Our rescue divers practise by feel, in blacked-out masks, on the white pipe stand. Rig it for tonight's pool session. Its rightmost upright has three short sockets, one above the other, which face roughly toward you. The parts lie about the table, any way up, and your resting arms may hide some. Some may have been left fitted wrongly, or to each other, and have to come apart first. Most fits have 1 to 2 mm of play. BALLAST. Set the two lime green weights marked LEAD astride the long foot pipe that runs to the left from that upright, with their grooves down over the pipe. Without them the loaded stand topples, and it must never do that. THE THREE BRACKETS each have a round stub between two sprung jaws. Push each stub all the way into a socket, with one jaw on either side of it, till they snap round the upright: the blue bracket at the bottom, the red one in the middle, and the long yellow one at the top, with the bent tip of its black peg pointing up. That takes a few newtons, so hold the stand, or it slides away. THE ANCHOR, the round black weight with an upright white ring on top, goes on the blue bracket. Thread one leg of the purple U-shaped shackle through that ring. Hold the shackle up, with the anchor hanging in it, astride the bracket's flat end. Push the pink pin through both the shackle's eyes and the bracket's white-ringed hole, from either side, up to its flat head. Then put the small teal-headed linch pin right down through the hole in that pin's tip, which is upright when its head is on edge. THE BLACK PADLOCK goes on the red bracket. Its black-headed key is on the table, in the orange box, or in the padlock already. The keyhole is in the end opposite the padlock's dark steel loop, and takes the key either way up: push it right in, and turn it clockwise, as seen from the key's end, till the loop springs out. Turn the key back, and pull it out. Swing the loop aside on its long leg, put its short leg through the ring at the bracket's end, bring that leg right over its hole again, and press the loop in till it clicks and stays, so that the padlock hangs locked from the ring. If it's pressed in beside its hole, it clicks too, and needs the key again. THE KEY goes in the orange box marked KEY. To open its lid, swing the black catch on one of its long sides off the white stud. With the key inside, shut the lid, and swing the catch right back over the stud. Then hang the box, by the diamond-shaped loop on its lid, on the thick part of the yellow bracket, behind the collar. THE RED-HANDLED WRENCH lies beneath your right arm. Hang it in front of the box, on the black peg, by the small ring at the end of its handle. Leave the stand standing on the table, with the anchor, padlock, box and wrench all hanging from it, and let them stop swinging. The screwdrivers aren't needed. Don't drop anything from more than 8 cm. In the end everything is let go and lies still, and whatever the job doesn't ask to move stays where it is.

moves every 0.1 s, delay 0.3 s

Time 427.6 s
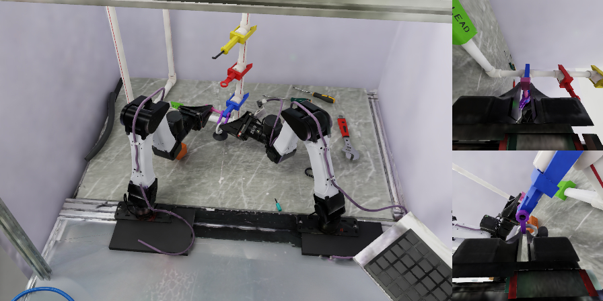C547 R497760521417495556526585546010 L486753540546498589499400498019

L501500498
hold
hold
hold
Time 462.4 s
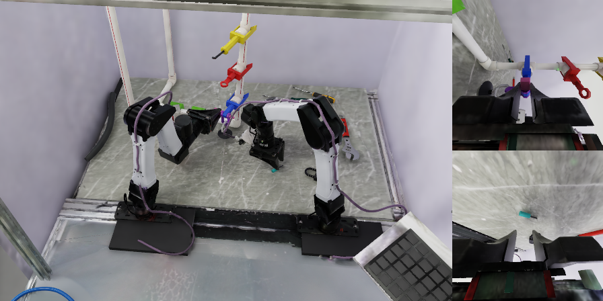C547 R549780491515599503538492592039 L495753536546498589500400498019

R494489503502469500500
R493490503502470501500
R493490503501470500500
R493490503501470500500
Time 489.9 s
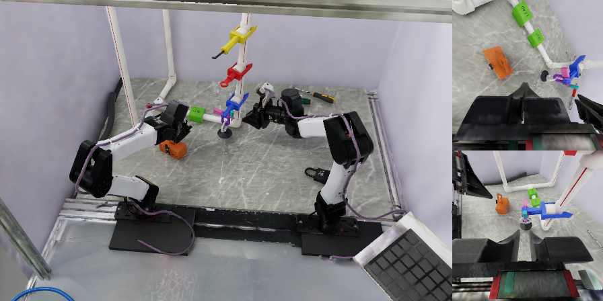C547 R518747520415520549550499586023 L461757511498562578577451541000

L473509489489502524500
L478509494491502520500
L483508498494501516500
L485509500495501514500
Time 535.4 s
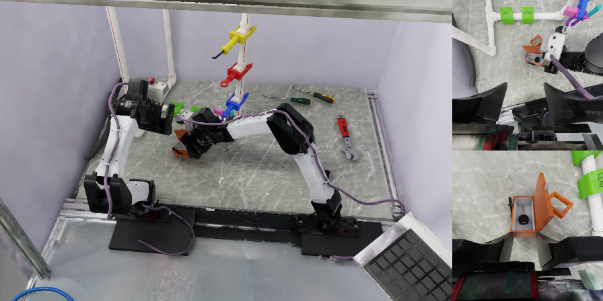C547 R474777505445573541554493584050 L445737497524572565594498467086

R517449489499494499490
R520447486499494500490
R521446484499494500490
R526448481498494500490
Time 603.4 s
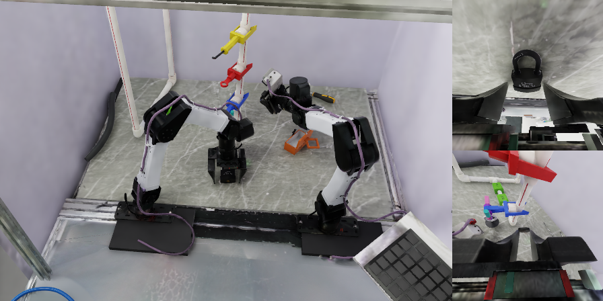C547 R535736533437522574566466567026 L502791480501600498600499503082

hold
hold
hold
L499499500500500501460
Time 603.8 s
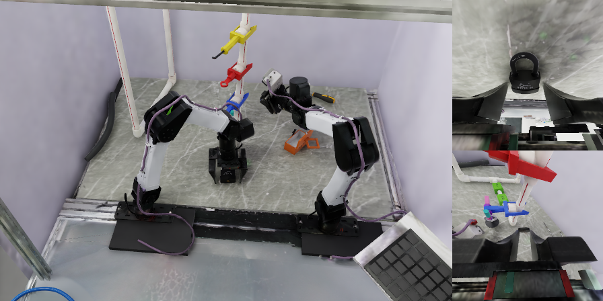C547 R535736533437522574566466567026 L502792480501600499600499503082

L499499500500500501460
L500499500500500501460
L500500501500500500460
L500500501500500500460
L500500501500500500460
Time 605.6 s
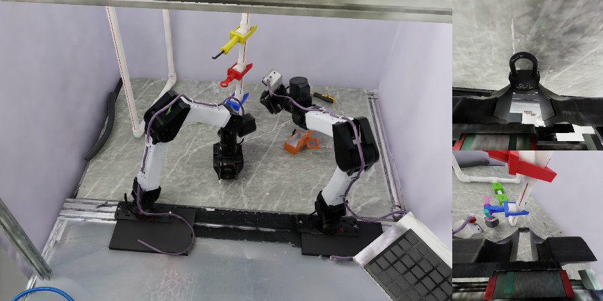C547 R535736533437522574566466567026 L503783480498600496600502503053

L493444496
L482455489497494496490
L472465483493488493490
R492492490499496504490 L472469484490483491490
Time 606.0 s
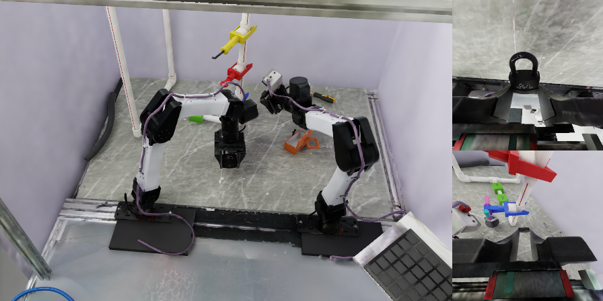C547 R535736533437522574566466567026 L504768481500600498600500503053

R483484479498491509490 L476472487489481490490
R480481474498490510490 L487477491490483491490
R474473466498486514490 L495480492489484490490
R469467461498484516490 L496481492488483489490
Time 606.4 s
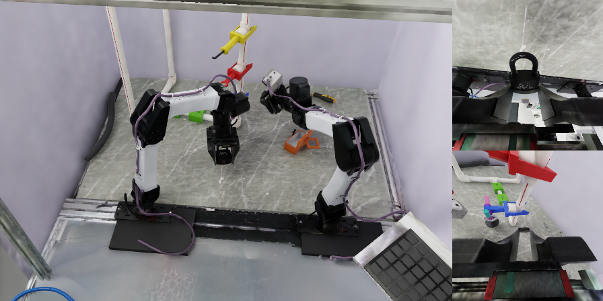C547 R534736533436522574566467567026 L497762479505600492599497515053

R470469463498484515490 L497480493489484489490
R469469462498483516490 L497477494490484488490
R469468460498483517490 L500474495490483487490
R471471463498484515490 L501475495490485488490
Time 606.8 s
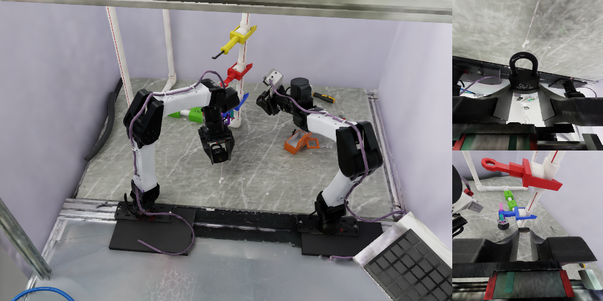C547 R529731525427516567563476574026 L496761479512598483595494531053

R470468460498483516490 L501474497489484487490
R470465460498483517490 L501474497489484487490
R474468463498484516490 L501474495489485487490
R473467461498483516490 L501472496489484487490
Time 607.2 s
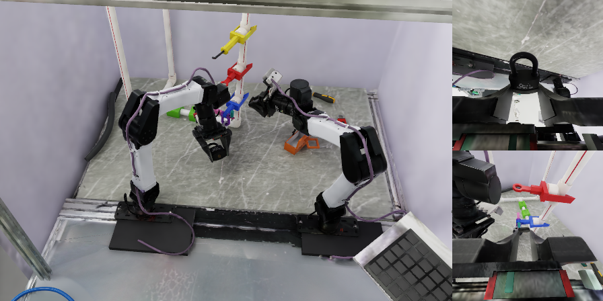C547 R521725516418508557555485582026 L495758480521595478589491545053

R473466460498483517490 L503469497488484485490
R475468462499484515490 L503470498489485486490
R474467459499484516490 L502469499488484485490
R475465459499484516490 L503468499488484485490
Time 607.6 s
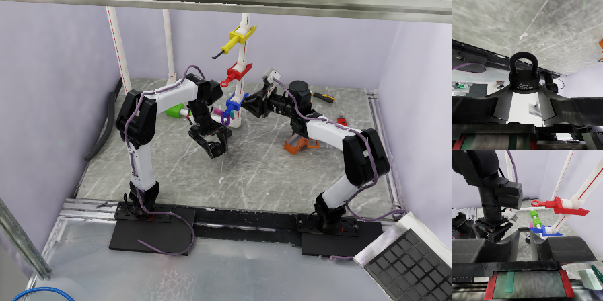C547 R514719508411498546546495589026 L495755482531592474581489558053

R478468462498485515490 L503468498488485485490
R480480472499489512490 L503465500487484484490
R483493483499492509490 L502462502486482482490
R487499489499495505490 L501458505485480480490
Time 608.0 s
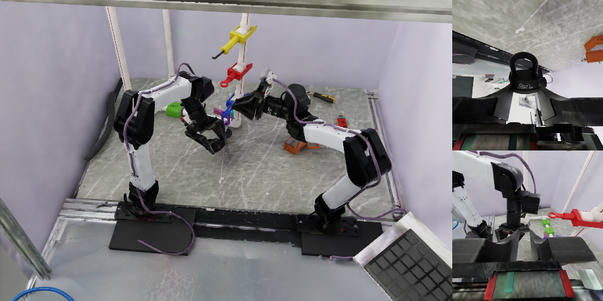C547 R506713498407487534534502594026 L495751485541587472570489571053

R491502494499496503490 L499455508484479479490
R495498496499498502490 L500454508485480478490
R497496496 L501455506486482479490
R497498496 L502457503488485480490
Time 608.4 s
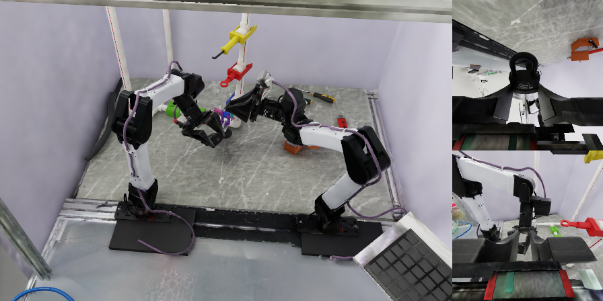C547 R502712495406482528528504596026 L494746490554579472555492583053

R497499496 L503462498491490483490
R497500497 L503464497492491484490
R498500498 L503466497493492485490
L502466498494492485490
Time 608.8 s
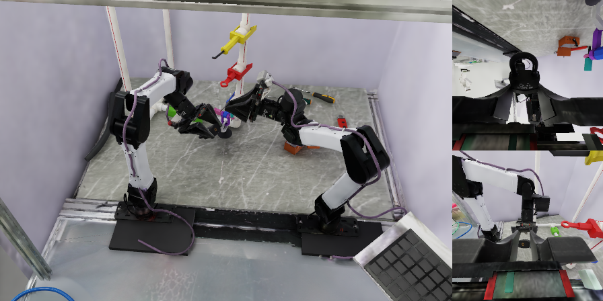C547 R502711495406480528528503596026 L493741494566571474541495591053

L501466498494492485490
L501466498494492484490
L501466498494492484490
L501467497496493485490
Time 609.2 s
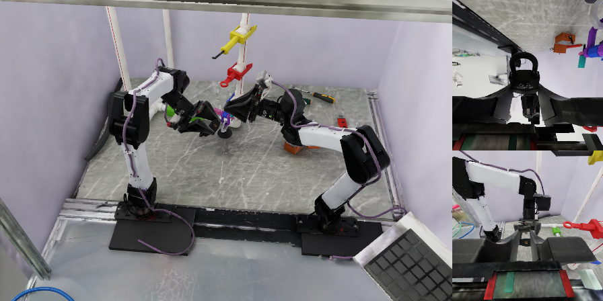C547 R501711494406480527527504596026 L493739496570567475535498594053

L502469496497495486490
L503471495499497487490
L503472494499498488490
L503473494500498488490
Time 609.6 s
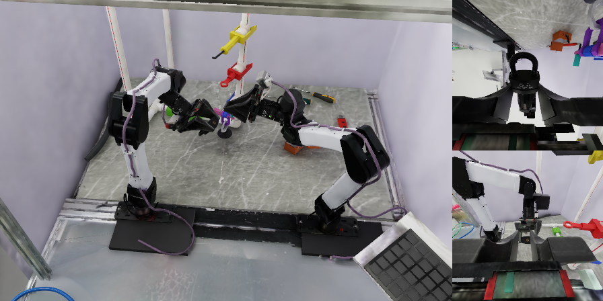C547 R501711494406480527527505596026 L493737497574563476529501596053

L503474494500498489490
L503475495500498489490
L503481496499499491490
L503488498498500493490
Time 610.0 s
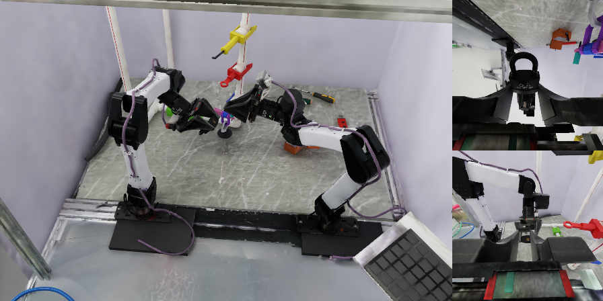C547 R501711494406480527527505596026 L493735497576561477528500596053

L502494499497500496490
L502498500498500498490
hold
hold
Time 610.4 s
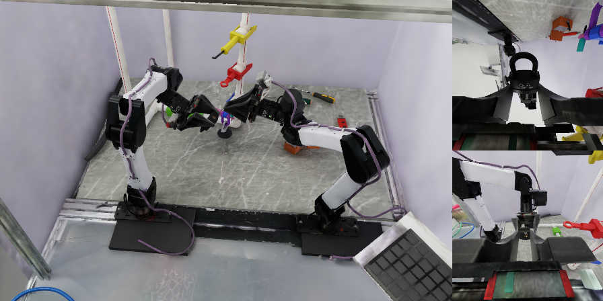C547 R501711494406480527527505596026 L493730495580556478527498596053

L500502501
L500503501
L500503501
L500502501
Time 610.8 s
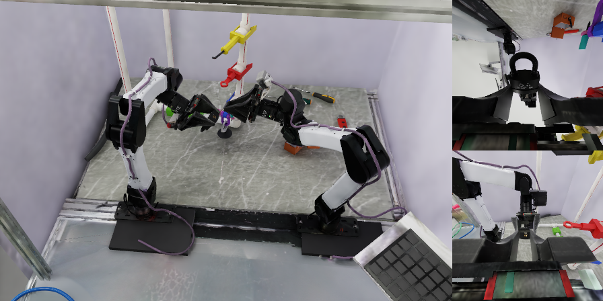C547 R501711494406480527527505596026 L494729495581555478527498596053

L500502501
L500502501
L500502501
R498504500 L500502501
R497507500499499500490
R496510500
R496510500
R497509499501499502490
R498504499
R498502500
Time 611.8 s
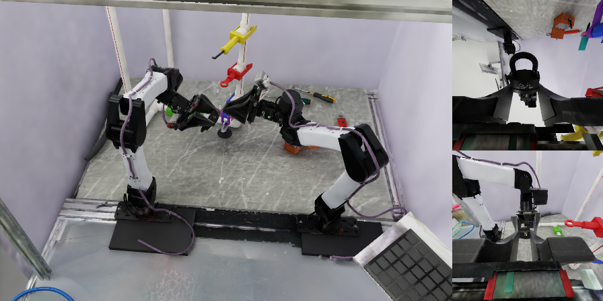C547 R500714494406482527526506596026 L494730495581555478527499596053

R498501499
hold
hold
hold
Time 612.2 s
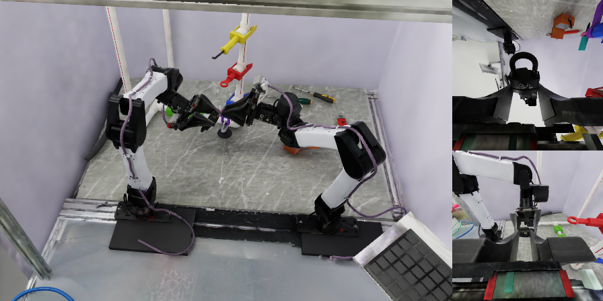C547 R499716495406481527526506596026 L494730495581555478527499596053

R501498499
hold
hold
hold
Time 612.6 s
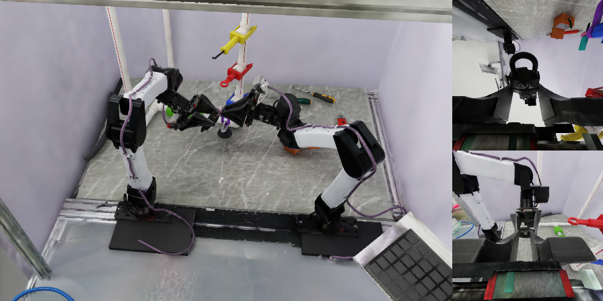C547 R499716494406480526526505596026 L494730495581555478527499596053

hold
hold
R499502501
R498503501
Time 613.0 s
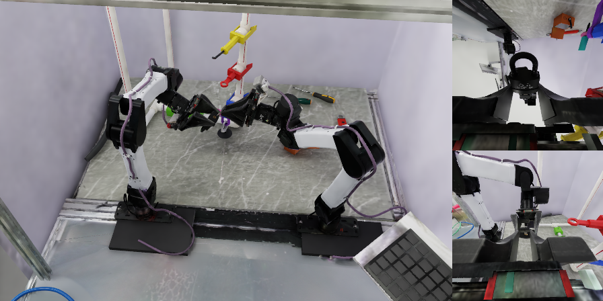C547 R499715494406479526526505597026 L494730495581555478527499596053

R498504501
R497505501
R497503501
R497502501
R497500501
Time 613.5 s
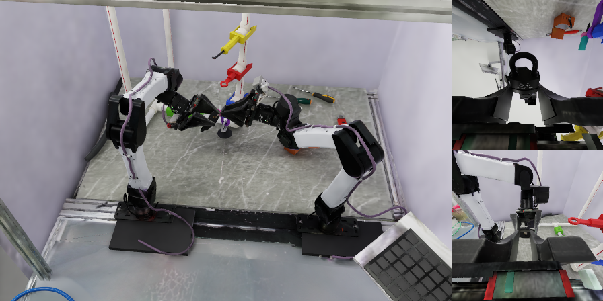C547 R498716494406479526526505597026 L494730495581555478527499596053

R497500501
R497500501
R496500501
R496502501
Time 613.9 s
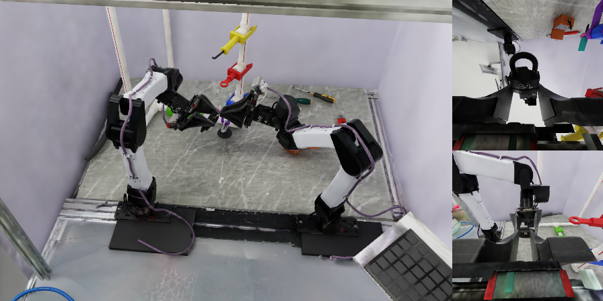C547 R498717495406479526526505597026 L494730496580555478527499596053

R496504501
R497505502
R498505502
R499504501
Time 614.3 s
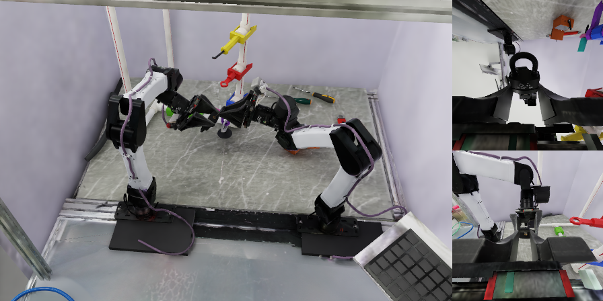C547 R497717495406478526526505597026 L494730496580556478527499596053

R499503501
R500503501
R500503501
R500503501
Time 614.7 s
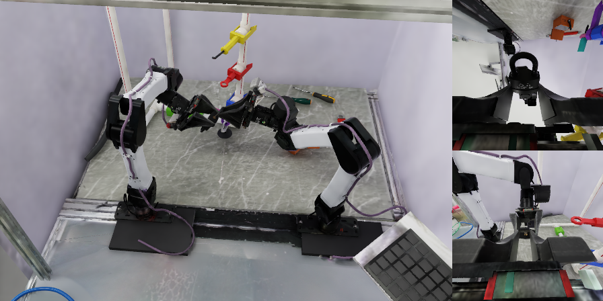C547 R497718495406478526525505597026 L494730496580556478527499596053

R500503501
R500503501
R500503501
R500503500
R500503500
R500502500
R500502501
R500502500
R499503501
R498504501
R497505501
R496505501
R497504501
R498502501
hold
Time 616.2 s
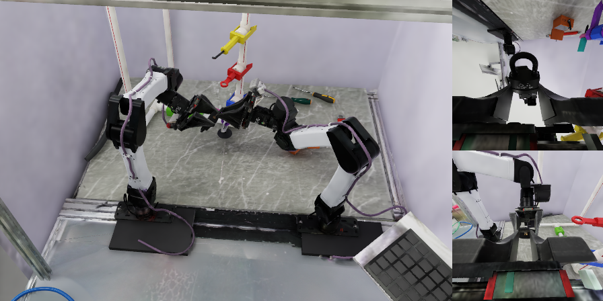C547 R496719495406479526525505597026 L494730496580556478527499596053

hold
hold
R498503501
R497505501
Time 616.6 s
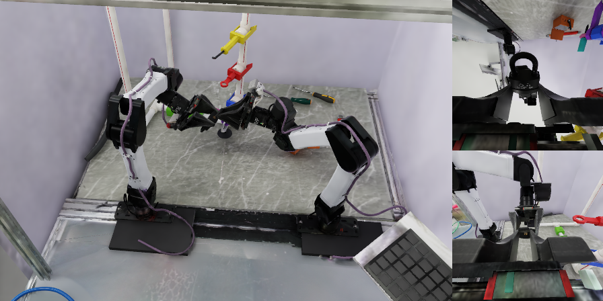C547 R495720495406479526525505597026 L494730496580555478527499596053

R497505501
R497505501
R497505501
R497504501
R497505501
R497505501
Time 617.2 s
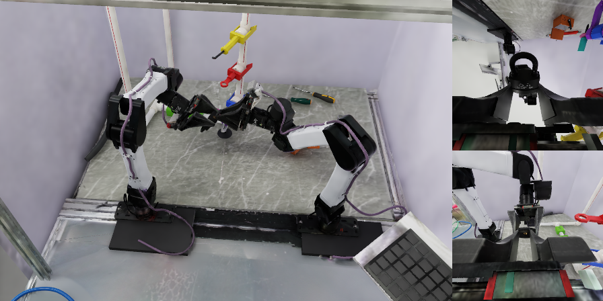C547 R494721496406479526525505597026 L494730496580555478527499596053

R498504501
R499502500
hold
hold
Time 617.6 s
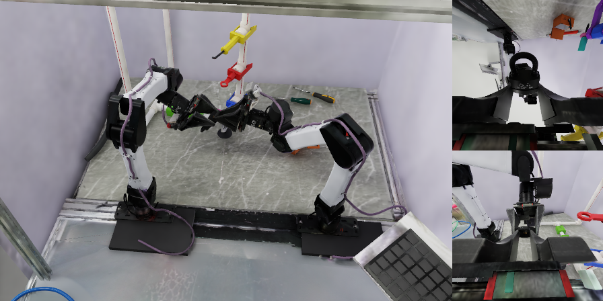C547 R493723496406479526525505597026 L494730496581555478527499596053

hold
hold
hold
hold
hold
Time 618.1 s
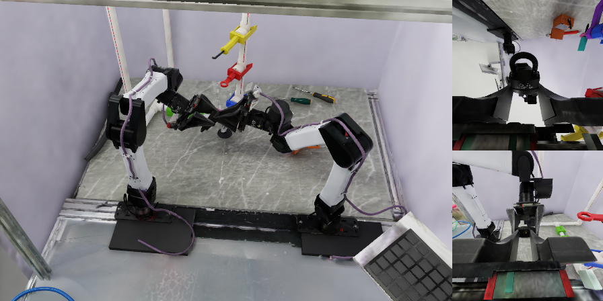C547 R493723496406479526525505597026 L494730496581555478527499596053

R499502501
R498503501
R498504501
R497505501
R497504501
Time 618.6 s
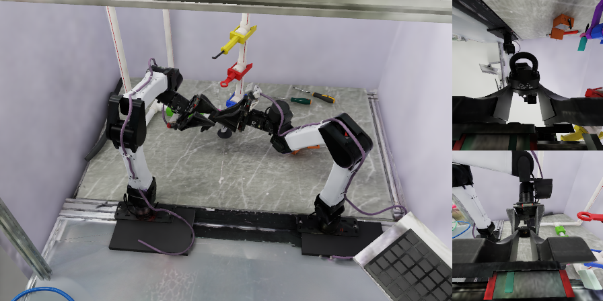C547 R493723496406478526526505597026 L494730496581555478527499596053

R498504500
R498504500
R498504500
R498504500
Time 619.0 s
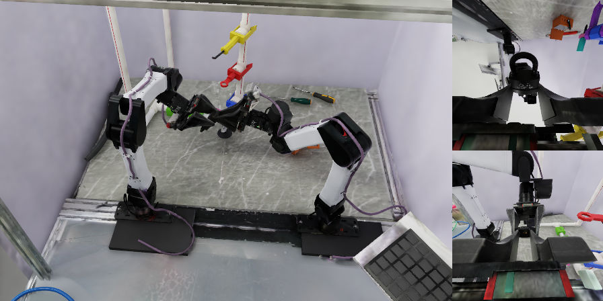C547 R493723496406478526525504597026 L493730496580555478527499596053

R498504500
R498503500
R499503500
R499503500
R499503500
R499503500
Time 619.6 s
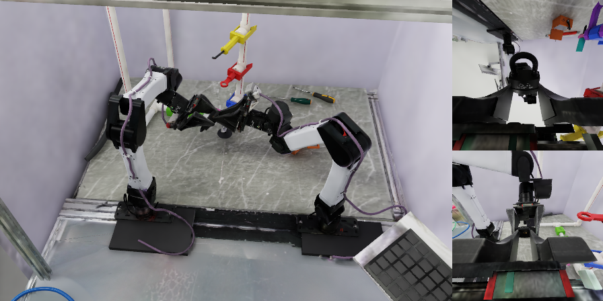C547 R493723496406478526526505596026 L493730496580555479527499596053

R499503500
R499503500
R499503500
R500502500496503500490
R500500499493507501490
R500500500490512502490
R502500499488516503490 L502498498
R502499499487518504490 L502498498
R502500499486518505490 L502498498
R503499500486518505490 L502498499
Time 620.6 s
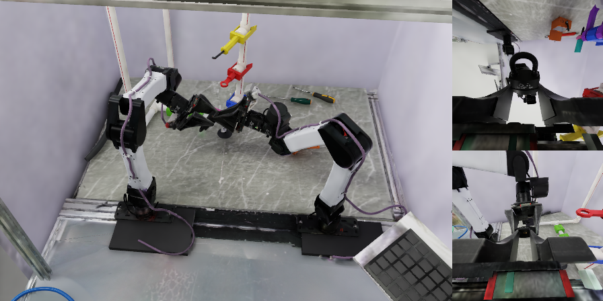C547 R492724497409479536535511593026 L493730496580556479526499597053

R503499500487518505490 L502498498
R503499500487518505490 L503498498
R503499500487517505490 L503498498
R503499500487517505490 L503498498
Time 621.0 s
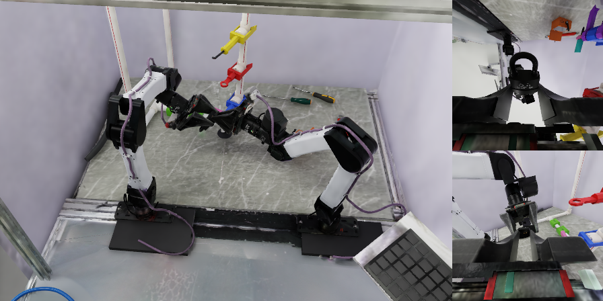C547 R492724497419481555551523583026 L493730496580556479526498596053

R503499500486517504490 L502498499
R502498501486518505490 L502498499
R502498501485518505490 L502498500
R502498501485518505490 L502498500
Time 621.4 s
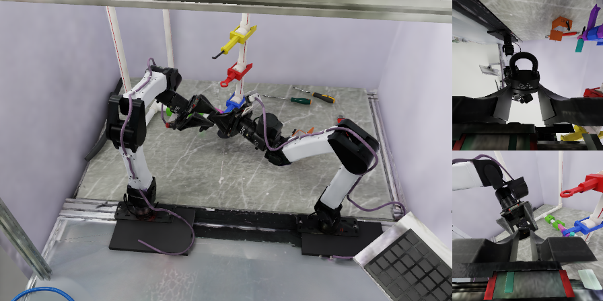C547 R493724496432484571564534569026 L493730496580556479527498596053

R502500501485518504490 L501498500
R501500501485519504490 L501498500
R501500502485519505490
R500500502485519505490
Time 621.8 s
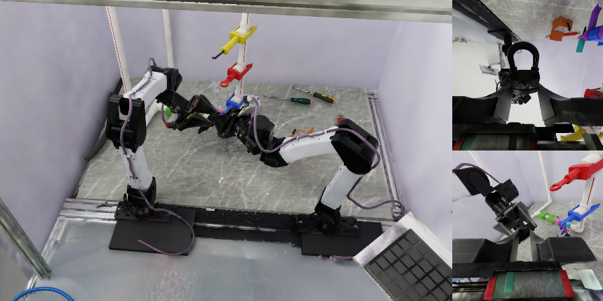C547 R493724496447492585574545550026 L493730496580556478527499596053

R500501501485519505490
R500501501486519505490
R500501501486518506490
R500501500490511505490
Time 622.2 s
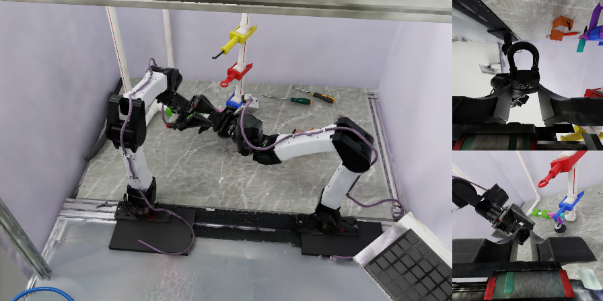C547 R493724496467503594580553527026 L493730496580556478527499596053

R500501500494505504490
R499502500497500503490
R498501500498499502490
R498500500
